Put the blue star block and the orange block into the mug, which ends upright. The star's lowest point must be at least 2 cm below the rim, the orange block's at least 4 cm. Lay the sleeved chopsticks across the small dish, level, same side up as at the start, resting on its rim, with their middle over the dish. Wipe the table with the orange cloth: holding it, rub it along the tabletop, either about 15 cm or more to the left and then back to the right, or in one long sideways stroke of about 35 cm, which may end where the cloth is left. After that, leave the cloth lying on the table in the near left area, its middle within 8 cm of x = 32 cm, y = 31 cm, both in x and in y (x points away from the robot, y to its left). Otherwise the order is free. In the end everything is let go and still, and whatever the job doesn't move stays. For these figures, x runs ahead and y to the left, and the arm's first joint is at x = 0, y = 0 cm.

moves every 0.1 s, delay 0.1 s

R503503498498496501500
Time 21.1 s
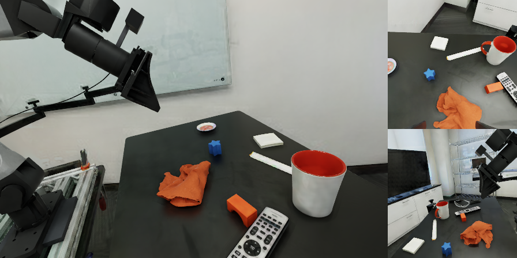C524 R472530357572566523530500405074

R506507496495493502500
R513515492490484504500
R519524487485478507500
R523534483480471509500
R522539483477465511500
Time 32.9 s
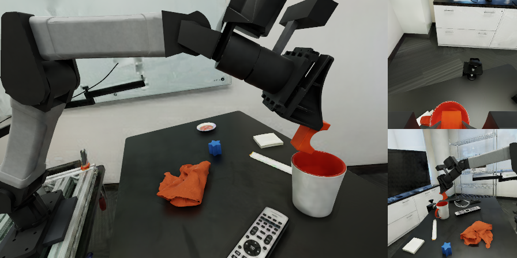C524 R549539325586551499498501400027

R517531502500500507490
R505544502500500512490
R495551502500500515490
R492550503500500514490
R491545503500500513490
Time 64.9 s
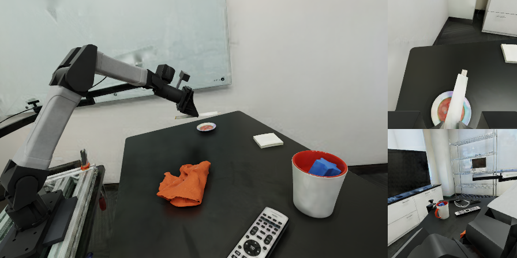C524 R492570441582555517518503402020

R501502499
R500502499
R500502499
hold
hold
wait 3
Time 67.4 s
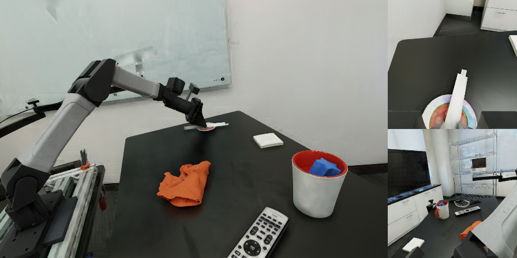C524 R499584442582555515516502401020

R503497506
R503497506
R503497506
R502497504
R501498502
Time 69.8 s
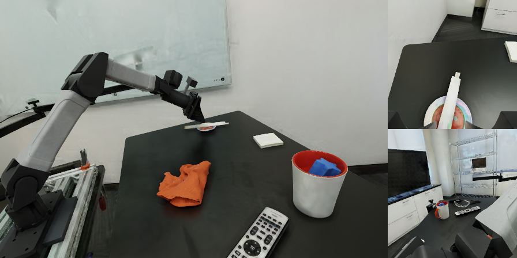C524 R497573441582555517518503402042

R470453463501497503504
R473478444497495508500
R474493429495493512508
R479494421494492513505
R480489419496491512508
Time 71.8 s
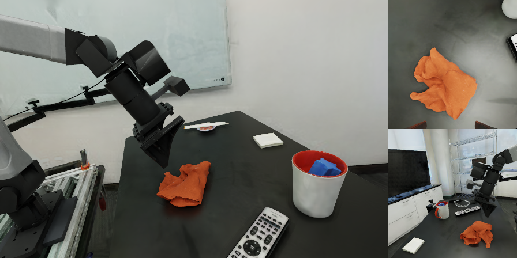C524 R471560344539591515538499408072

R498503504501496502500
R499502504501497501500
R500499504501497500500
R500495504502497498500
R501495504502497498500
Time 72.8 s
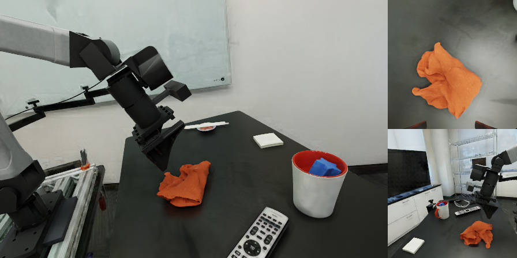C524 R469562344534592517542501409072

R501496500
R501496500
R501497500
hold
hold
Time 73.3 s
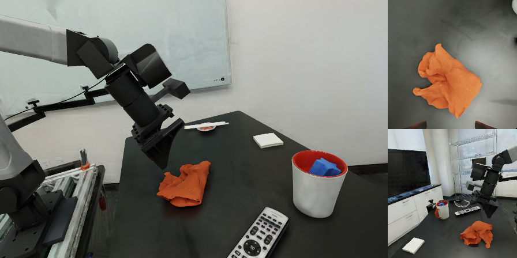C524 R469561344536592518543501409072

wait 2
R506506502
R511512504
R521526509
R528540512
R528549513
R525549513
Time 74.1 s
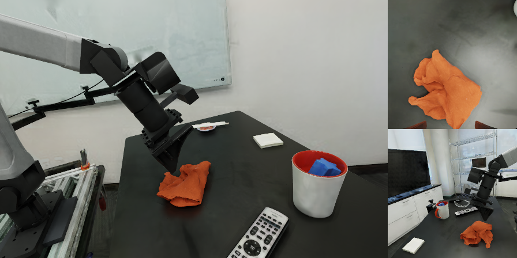C524 R475567346536592518543501410072

R519541509
R513537506
R506533504
R502530503499502502500
R499526503499501503500
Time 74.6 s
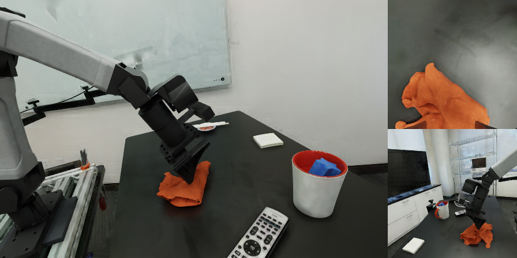C524 R482577349538590519543501410072

R497524503498501503500
R495521502498501504500
R492520501498501504500
R491519500498501505500
R491518500498501505500
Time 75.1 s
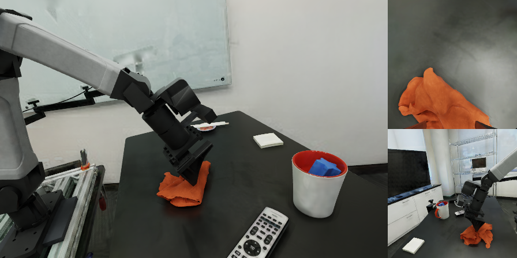C524 R484579350540590519543500410072

R491518500498501505500
R491517500499501505500
R491516500499501505500
R493511500499501504500
R494508500499501503500
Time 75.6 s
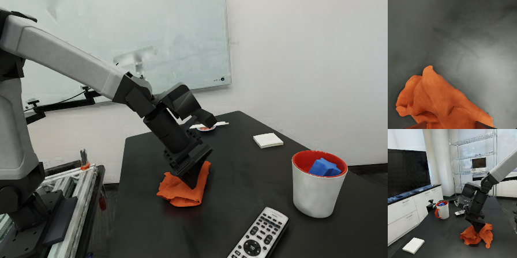C524 R483582350539590518542500409072

R494506499499500503500
R494505498500500503500
R494505499500500503500
R494504499500500503500
R494503499
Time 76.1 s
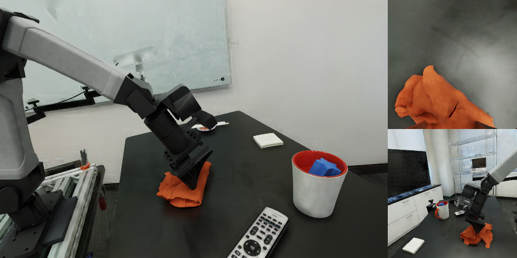C524 R483583350539591517542499409072

R495503499
R495502499
R495502500
R495502500
R496501500
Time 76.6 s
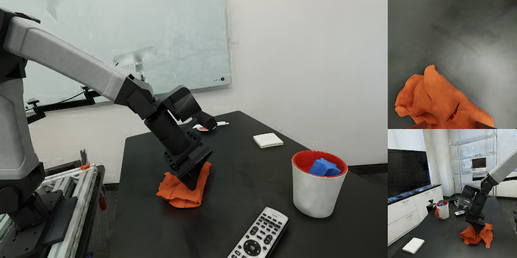C524 R483583350538591517542499409072

R497501500
R497501500
R498501501
hold
hold
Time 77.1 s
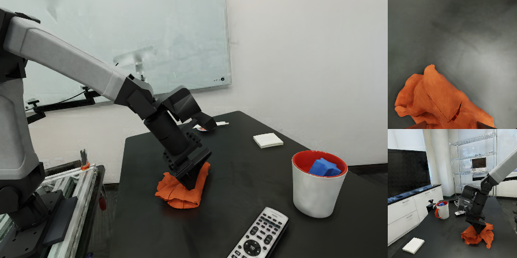C524 R482584349536592516542500409072

hold
hold
hold
hold
R501499501500500500460
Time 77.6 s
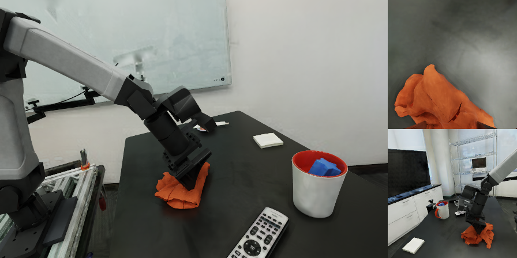C524 R481584349536592517542500409072

R501499500500500500460
R501500500500500500460
R501500499500500500460
R501499499500500499460
R501499499500500499460
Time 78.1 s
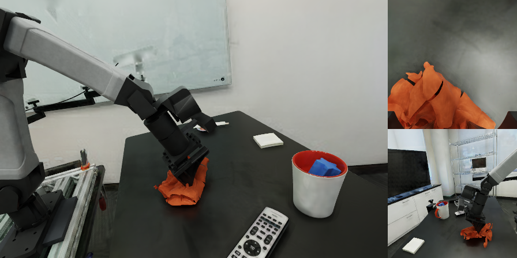C524 R481584350536592517542501409046

R497499509
R492499517501498499490
R483499534503496498490
R474499551505494497490
R467499564507493498490
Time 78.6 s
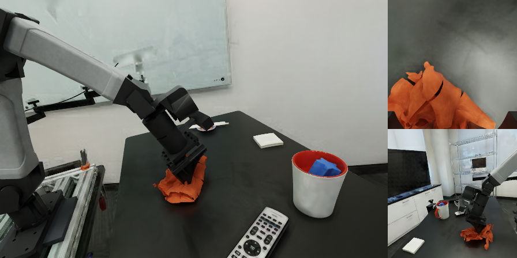C524 R479584354537591518544500410046

R466499568509493498490
R467498567510495498490
R467498567510496498490
R466498569511496498490
R465498570511496499490
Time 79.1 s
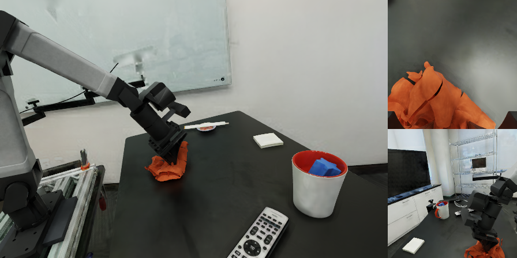C524 R467584378538589527555502417046

R465498569511496499490
R465499568511496500490
R467499568511496499490
R470499568511497498490
R469499569511496499490
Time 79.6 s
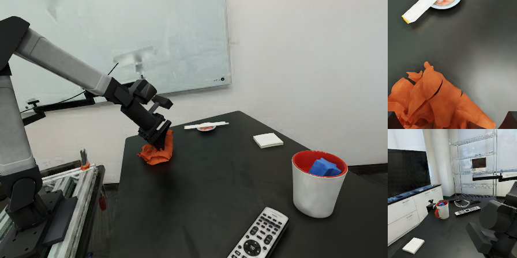C524 R453583402538585538564506423046

R468499570511496500490
R472500561510497501490
R475500553509497501490
R482501539507499501490
R485501530505499501490
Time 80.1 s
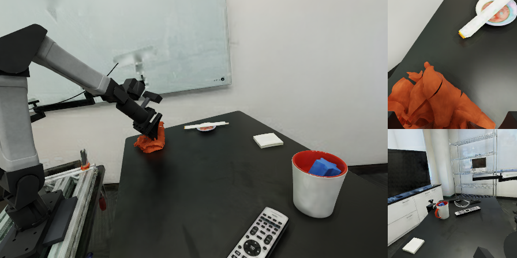C524 R443583424537580547569510429046

R490501520504500502490
R492501514503500502490
R494501511503500502490
R494501510503499502490
R494501510503499502490
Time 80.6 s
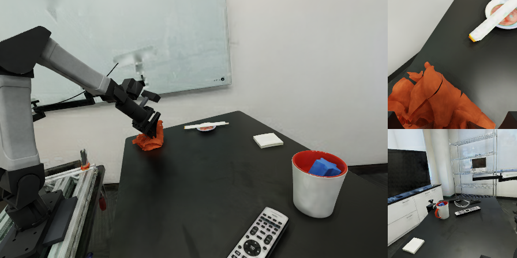C524 R441583428538579549569511429046

R494501510503499502490
R494501510503499502490
R494501510503499502490
R494501510503499502490
R494501510503499502490
R494501510503499502490
R494501510503499502490
R494501510503499502490
R494501510503499502529
R494501510503499502529
R494501510503499502528
R496501507501499501509
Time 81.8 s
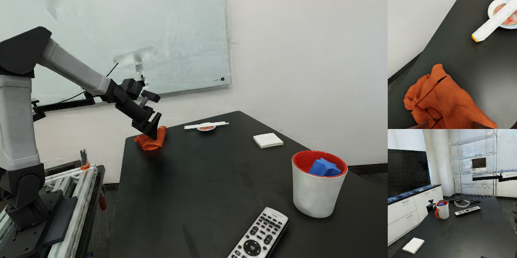C524 R440583429537578550570513429070

R500502503
R500501502
hold
R499481499503500500500
R499461496505500498500
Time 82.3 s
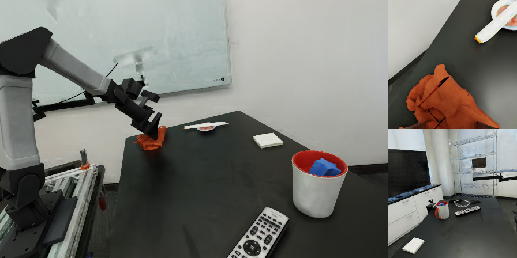C524 R440583430536578551570513430074

R495441485505500498500
R493422476505500497500
R490414469505499494500
R486417465504497493500
R486435467501496493500
